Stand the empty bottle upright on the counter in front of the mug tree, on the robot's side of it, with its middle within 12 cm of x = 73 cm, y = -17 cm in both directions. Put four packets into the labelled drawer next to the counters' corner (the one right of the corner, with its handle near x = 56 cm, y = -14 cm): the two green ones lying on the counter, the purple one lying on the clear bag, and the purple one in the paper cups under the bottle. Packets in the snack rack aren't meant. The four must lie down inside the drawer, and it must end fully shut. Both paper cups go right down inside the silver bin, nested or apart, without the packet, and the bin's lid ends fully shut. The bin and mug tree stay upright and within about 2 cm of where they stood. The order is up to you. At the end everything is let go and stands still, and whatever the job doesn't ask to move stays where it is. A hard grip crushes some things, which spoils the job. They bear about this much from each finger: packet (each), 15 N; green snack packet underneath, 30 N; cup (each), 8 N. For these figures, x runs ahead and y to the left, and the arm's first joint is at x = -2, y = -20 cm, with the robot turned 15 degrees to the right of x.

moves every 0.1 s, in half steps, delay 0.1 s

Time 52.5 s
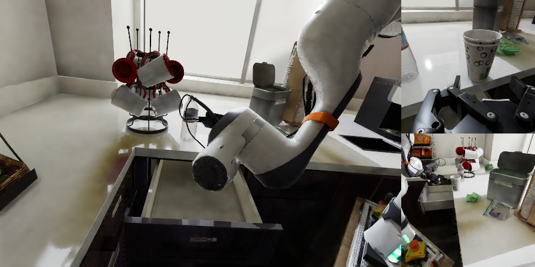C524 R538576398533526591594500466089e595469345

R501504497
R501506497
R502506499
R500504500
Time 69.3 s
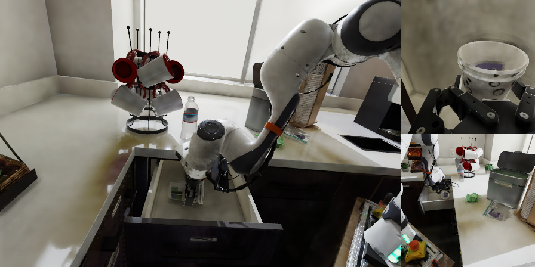C524 R502628390489592537497537407077e589485369

hold
hold
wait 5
R504490502508500512500
R508484504513498523500
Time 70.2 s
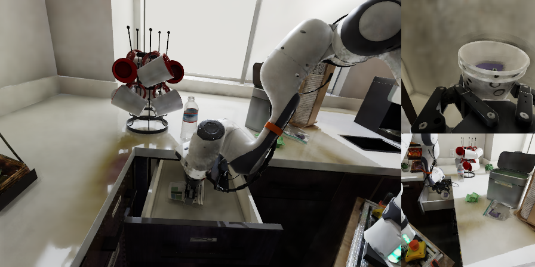C524 R501628390488592538497538407076e589484369

R515476504520500533500
R523468501523502537500
R527462501525504541500
R528458498525504541500
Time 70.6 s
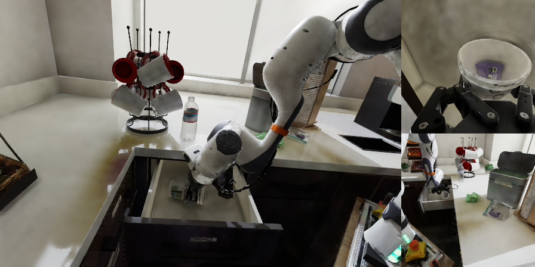C524 R502627391471583547490546412076e589482365

R529456500525506544500
R531454506528508544500
R526456506528510544500
R523458501527510542500
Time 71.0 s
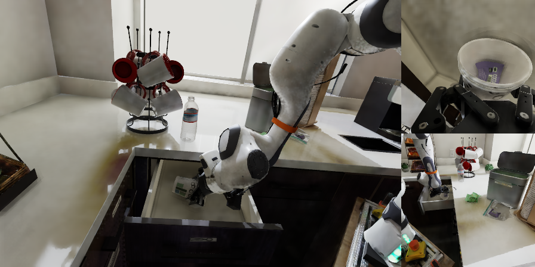C524 R505623391455569557477553418076e589479360

R507466500520508530500
R492472498514504520500
R489476502510502510500
R493480507506502505500
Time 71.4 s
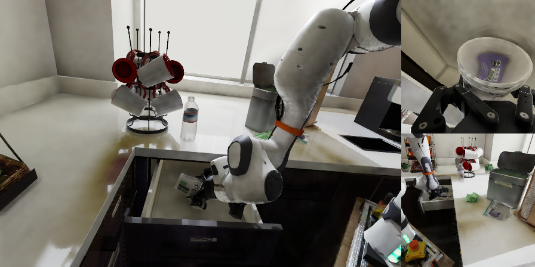C524 R505621389449559562469555422076e589478357

R497484509505502504500
R498484508
R498484508
R498484508
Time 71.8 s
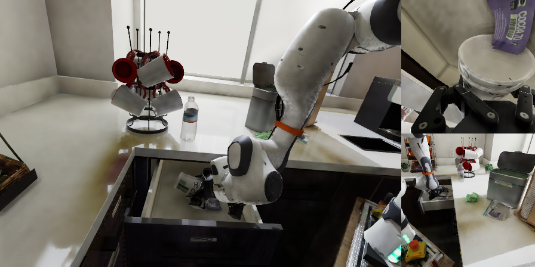C524 R504620390449559563468555423076e589478357

R499488506
R501492502
R504496499
R506498501
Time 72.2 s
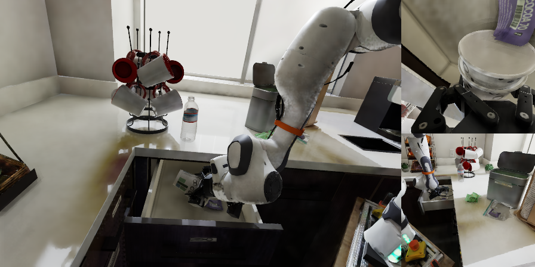C524 R504619390448557564467555424076e589477357

R506500501
R504500502
hold
hold
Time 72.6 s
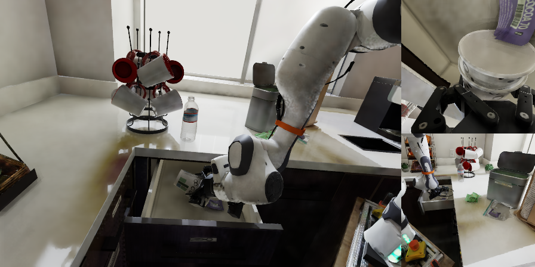C524 R504619391448557564467555424076e590477357

hold
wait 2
R494504495508490490500
R489508491515482480500
R482514484525472469500
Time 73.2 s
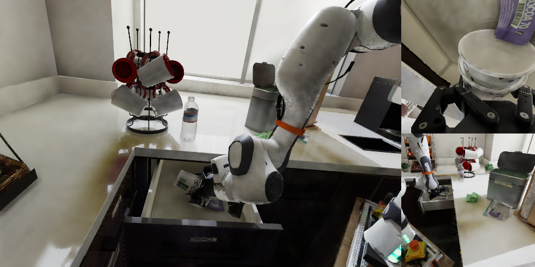C524 R504619390448557564471558424076e590477357

R474520479532466461500
R463526477534464457500
R457532479537462455500
R450528481538464452500
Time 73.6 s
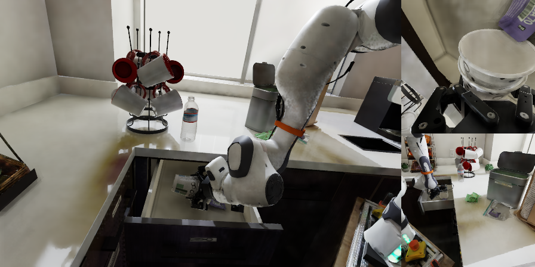C524 R501619387447557563497573432076e588478355

R448524480538464452500
R450498481537464451500
R456476482535464452500
R475438478537460448500
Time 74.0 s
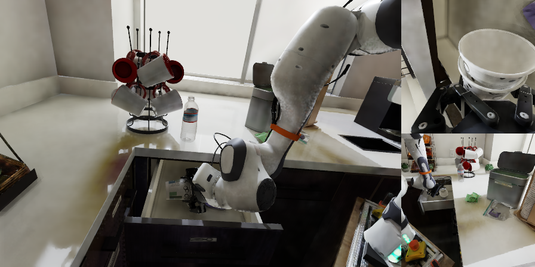C524 R495618384447556564527583450076e587478351

R492404474538456445500
R510370469541452443500
R527346465543450442500
R543336463543450439500
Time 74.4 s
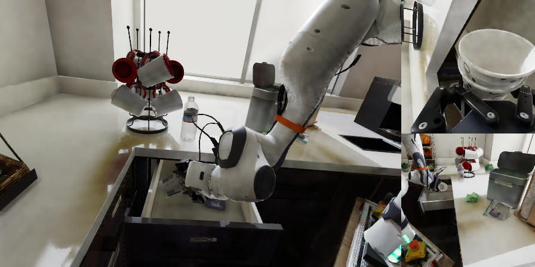C524 R493603380447556564558579479076e594471347

R554334466545450438500
R566340477545450438500
R573348486543450439500
R593378526533476441500
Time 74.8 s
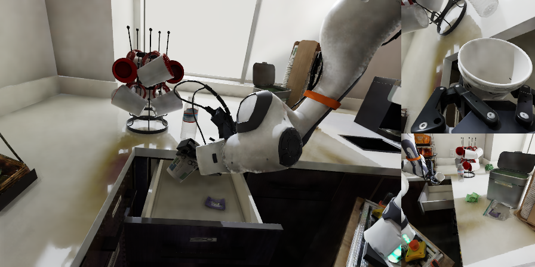C524 R499579377448555565580558515076e610458342

R609404561525504444500
R621440599517532450500
R625466626514550457500
R623488641510560462500
